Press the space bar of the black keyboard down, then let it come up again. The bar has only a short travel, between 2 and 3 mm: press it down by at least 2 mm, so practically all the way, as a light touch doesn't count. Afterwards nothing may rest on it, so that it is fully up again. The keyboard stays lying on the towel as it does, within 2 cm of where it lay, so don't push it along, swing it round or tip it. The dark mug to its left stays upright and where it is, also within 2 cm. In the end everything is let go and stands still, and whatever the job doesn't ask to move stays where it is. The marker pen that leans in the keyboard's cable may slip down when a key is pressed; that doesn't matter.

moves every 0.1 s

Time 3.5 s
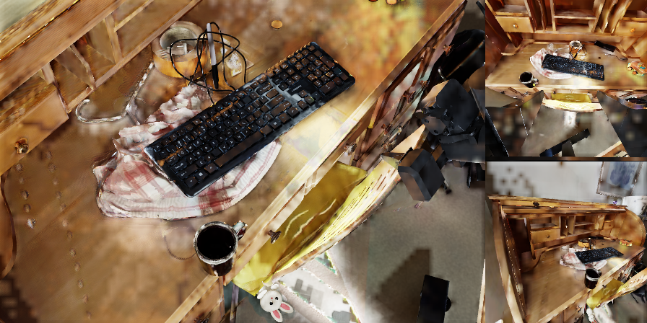C559 R560695370443566549563496578087

R497502502500500500460
R494505504500500499460
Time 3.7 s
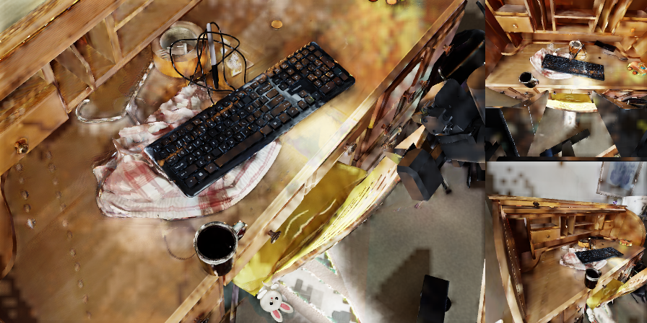C559 R560695371444567549563496578060

R486510508499500499460
R481513511499500499460
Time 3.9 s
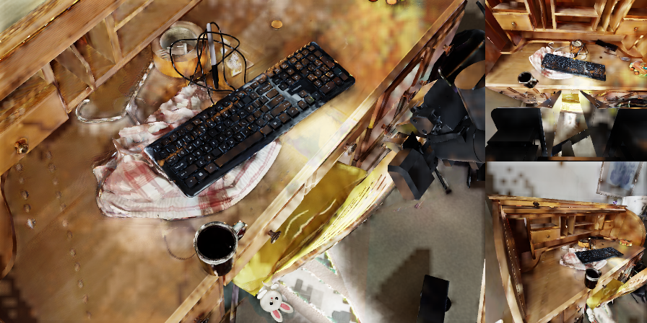C559 R557698372444568548562496578021

R474519516498500499473
R469524519498499498486
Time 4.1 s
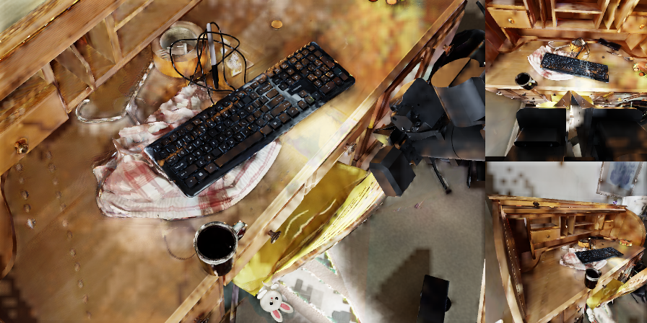C559 R552702376445569547562496579000

R464530521498499498500
R461533523498499498500
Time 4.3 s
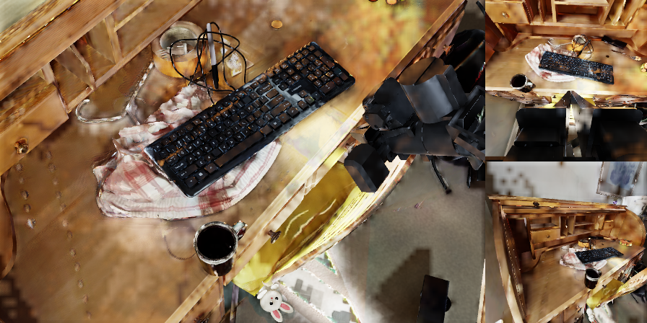C559 R544708380446571545561496579000

R458537525498499498500
R457539526498499497500
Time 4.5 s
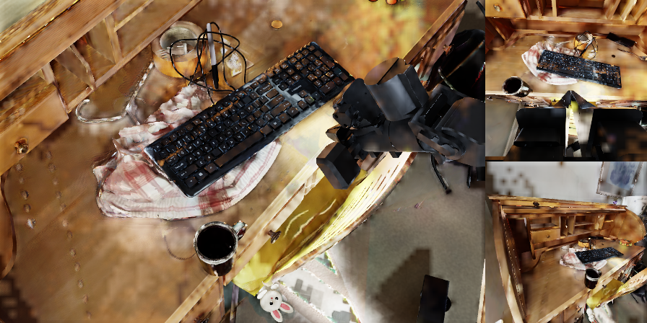C559 R536716385447572544560496580000

R457541525497499497500
R457541525497499498500
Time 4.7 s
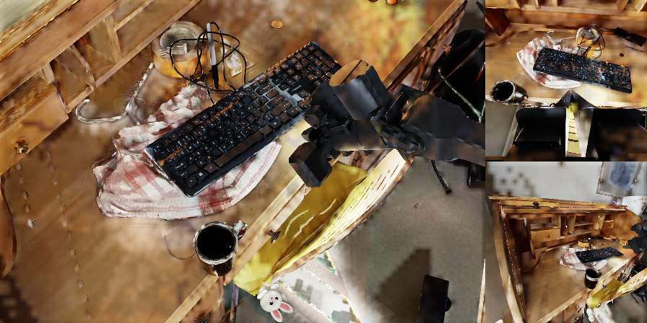C559 R528725390448575542559496580000

R460540524498499498500
R462540521498499497500
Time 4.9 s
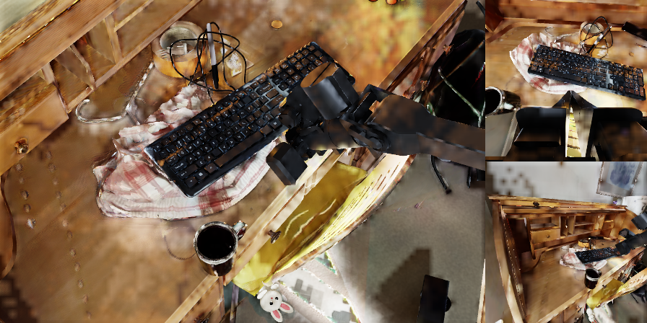C559 R520734395449576540559497581000

R466536519498499498500
R469534517498499498500
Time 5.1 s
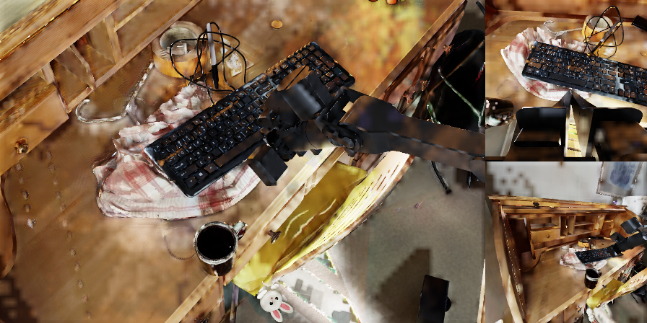C559 R514741398450578539558497581000

R476528514
R480522512499500499500
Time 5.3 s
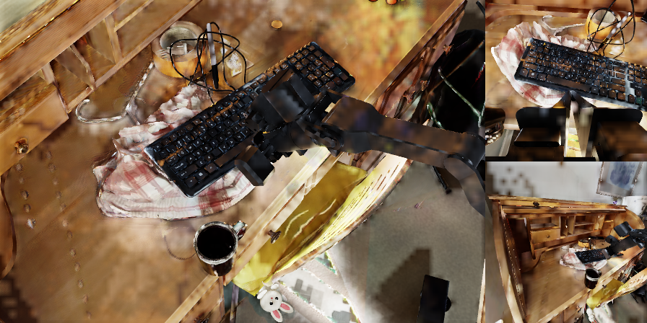C559 R509747401451579538558497581000

R487515508
R491510506
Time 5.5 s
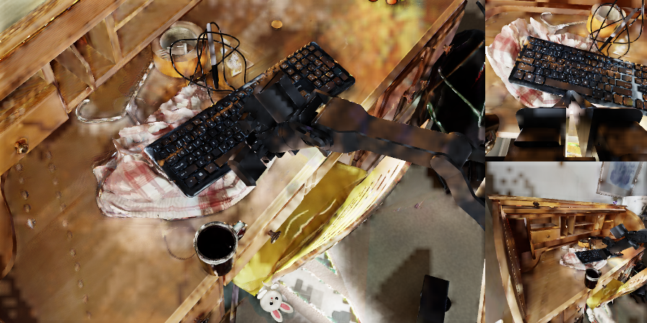C559 R507750402452579537558497581000

R496504502
R499501501
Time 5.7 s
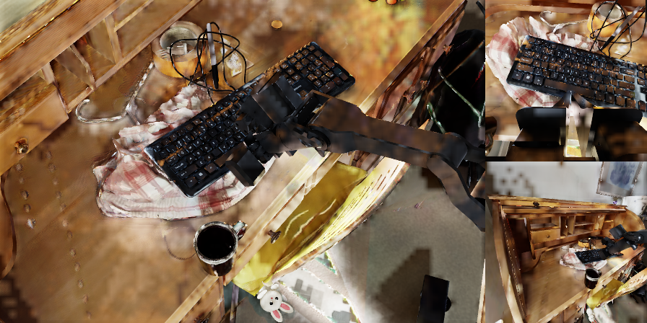C559 R506751402452579537558497581000

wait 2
R499498501
hold
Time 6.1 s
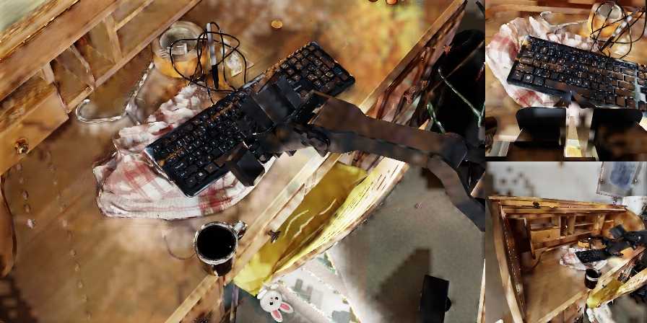C559 R506751403452579537558497581000

hold
hold
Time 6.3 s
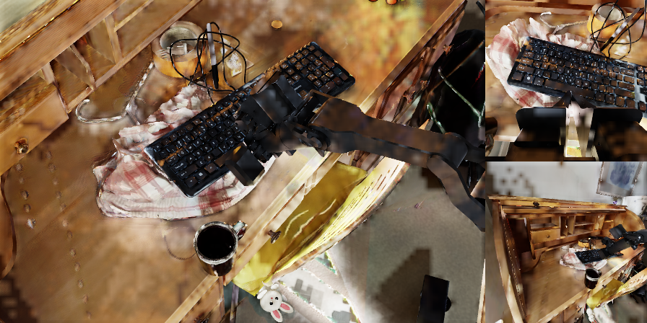C559 R506750403452579537558497581000

hold
R499502501
R496502502
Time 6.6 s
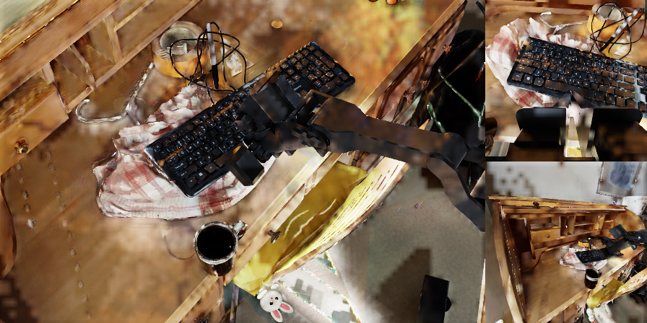C559 R506751403452579537558497581000

R494505504
R491506505
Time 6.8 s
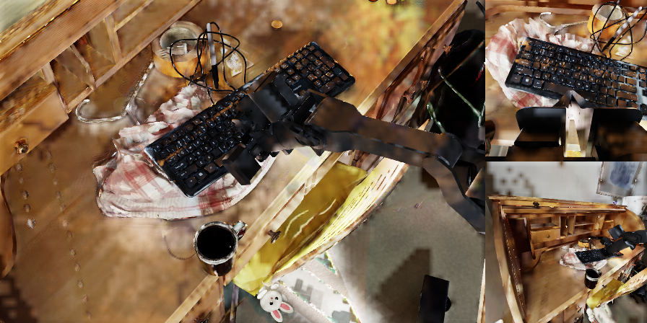C559 R504752404452579537558497581000

R492509505
R494511505
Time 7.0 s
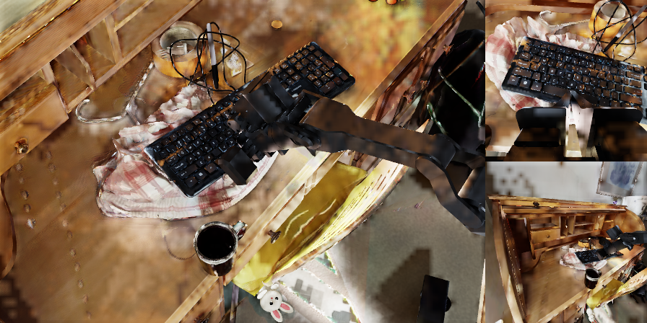C559 R503754404452579537558497581000

R496511503
R498510502
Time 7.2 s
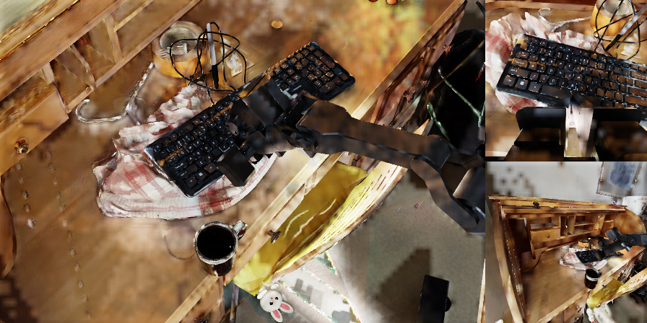C559 R502756405452579537558497581000

R500509501
R500509501
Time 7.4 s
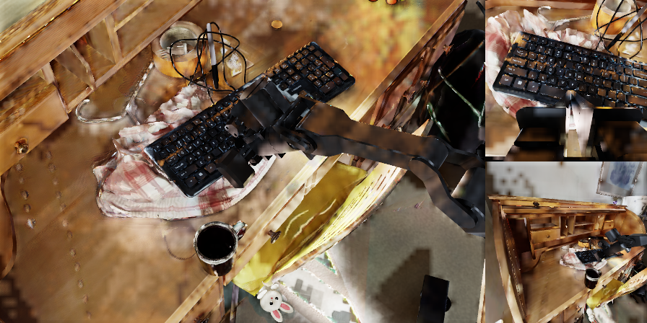C559 R502758405452579537558497581000

R500509500
R500509500
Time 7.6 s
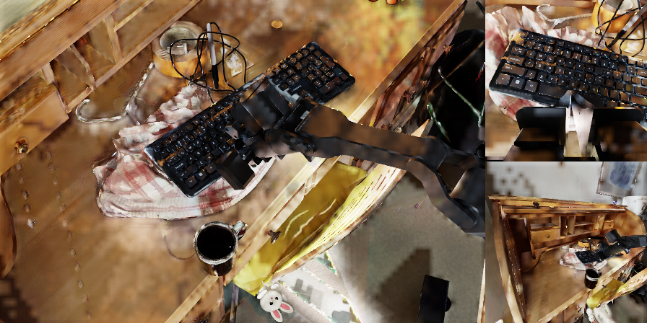C559 R502759405451579537558497581000

R500508500
R500508500
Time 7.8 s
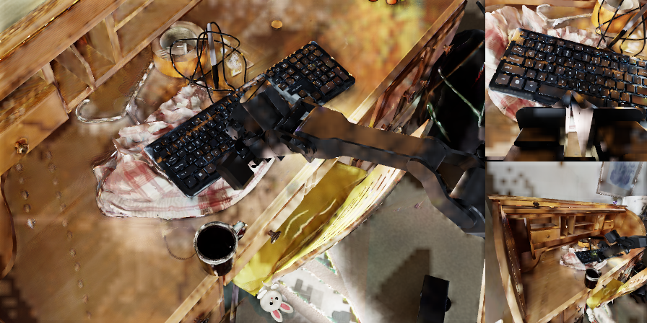C559 R502759405451579538558497581000

R501505501
R501505499
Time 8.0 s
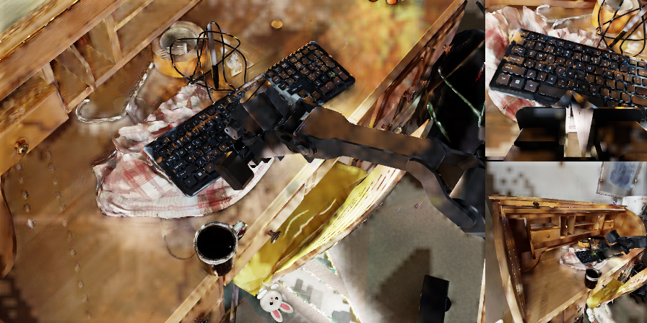C559 R502759405451578538558497581000

R501505500
R502505500
R501505499
R501505499
R502505500
R502505500
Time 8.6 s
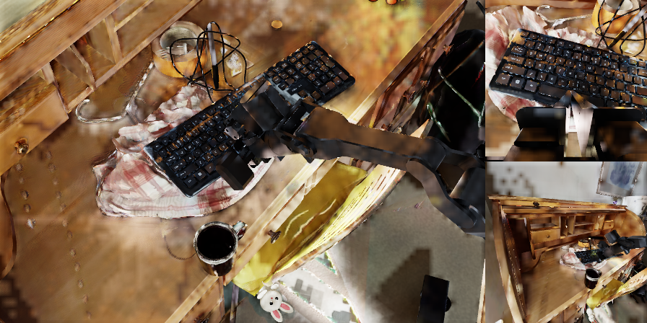C559 R502759405451578538558497581000

R501504500
R500504499
R501504499
R501502500
R501503499
R501504499
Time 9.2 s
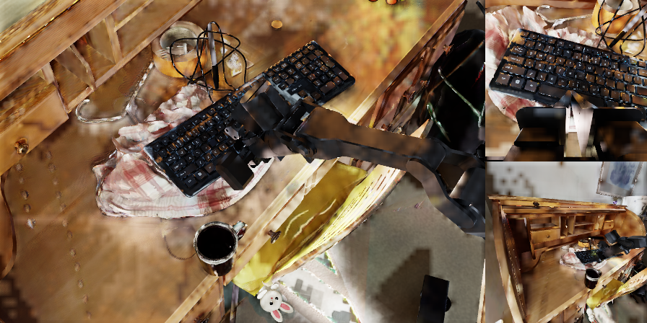C559 R502759405451578538558497581000

R502494499499499499540
R503482498499499499540
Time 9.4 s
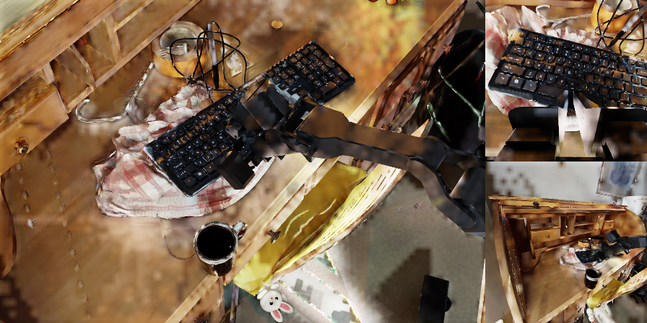C559 R503759405452579537558497581019

R507470495499500499540
R509459491500500501540
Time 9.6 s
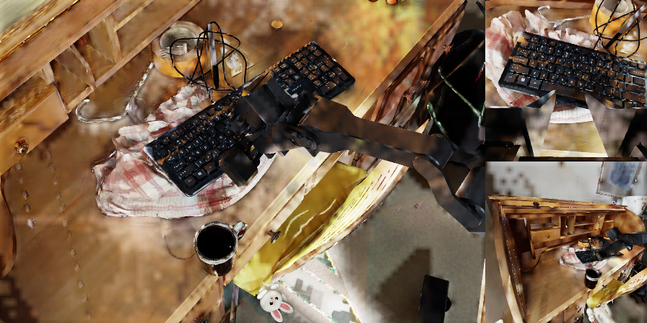C559 R504753404452580536558498581054

R517456488501500501538
R522460485501500500526
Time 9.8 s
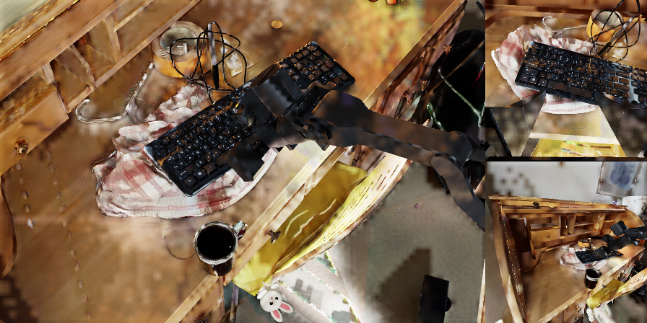C559 R507744401452580536558498582084

R522467483500500500505
R522472485
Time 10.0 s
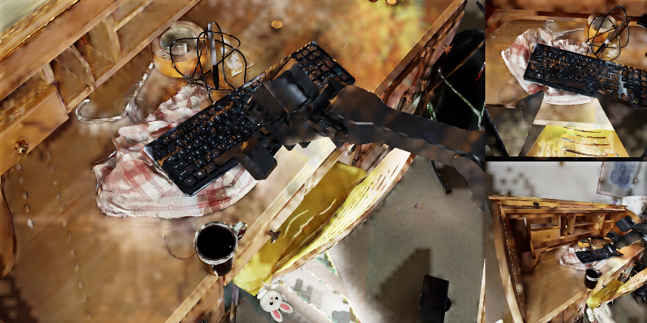C559 R512738398452580536558498582086

R517480489
R512486491
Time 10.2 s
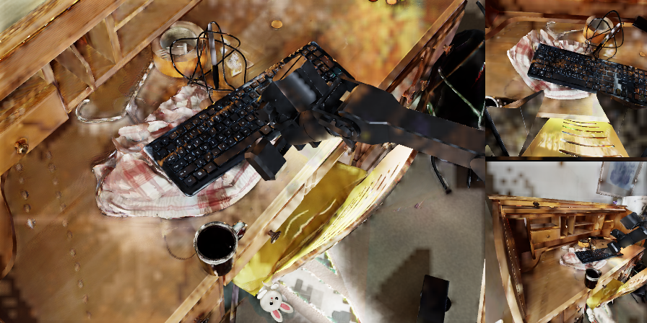C559 R515734396452580536558498582086

R506493496
R502497499
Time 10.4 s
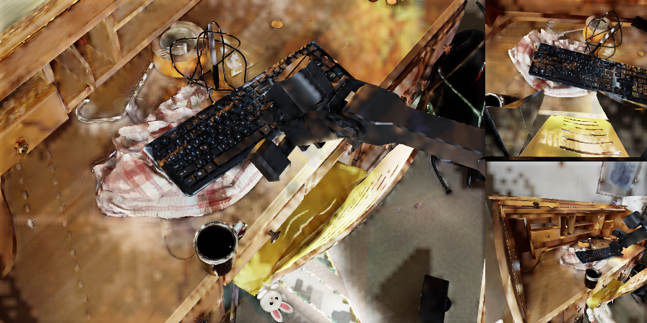C559 R516733395452580536558498582086

hold
hold
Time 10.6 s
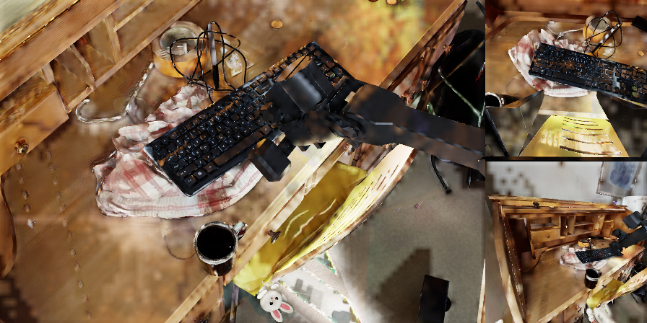C559 R516734395452580536558498582086

hold
R500498500
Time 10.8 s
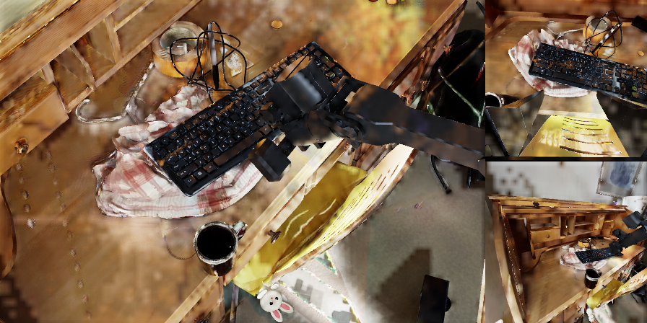C559 R516734395452580536558498582086

hold
hold
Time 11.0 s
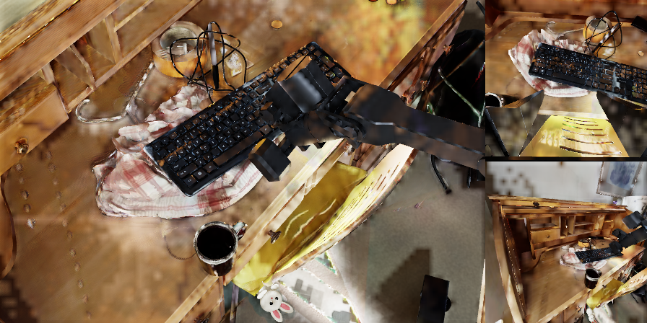C559 R516733395452580536558498582086

hold
hold
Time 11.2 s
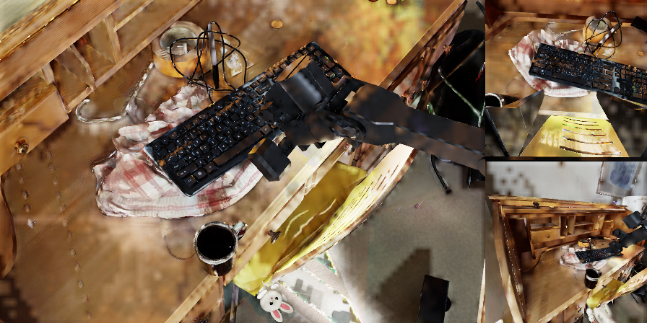C559 R516733395452580536558498582086

hold
hold
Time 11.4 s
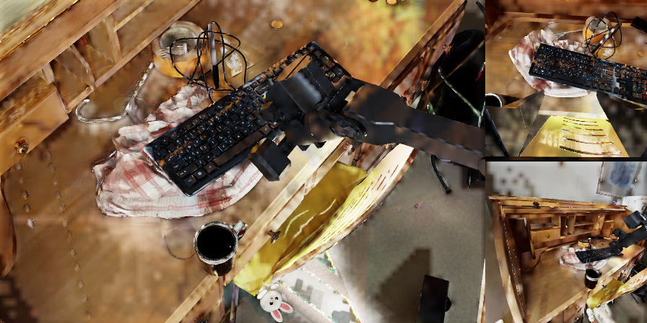C559 R516733395452580536558498582086

hold
hold
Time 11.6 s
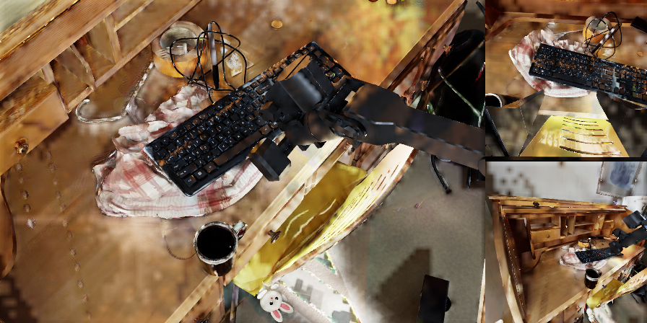C559 R516733395452580536558498582086

done
